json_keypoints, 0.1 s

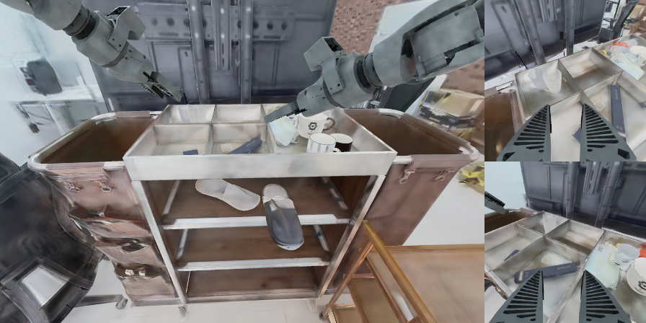R 574 -90 542, 67 46 -58, 58 -82 2, 71. L 643 232 579, 64 -30 -70, -42 -91 0, 58. Base. Camera 50 19 745, 83 -1 -56, -1 -100 0
{"right": {"points": [493.3, -145.2, 611.6, 547.9, -52.7, 541.4, 600.6, -127.3, 543.4]}, "left": {"points": [566.2, 268.2, 664.0, 626.8, 196.7, 579.4, 659.9, 267.2, 579.4]}, "base": [0.0, 0.0, 0.000]}

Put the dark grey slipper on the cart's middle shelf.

{"right": {"points": [450.8, -114.6, 592.1, 503.2, -18.3, 525.4, 558.9, -90.8, 527.0]}, "left": {"points": [566.5, 268.4, 664.1, 626.8, 196.7, 579.4, 660.1, 267.4, 579.4]}, "base": [-0.1, 0.0, 0.000]}
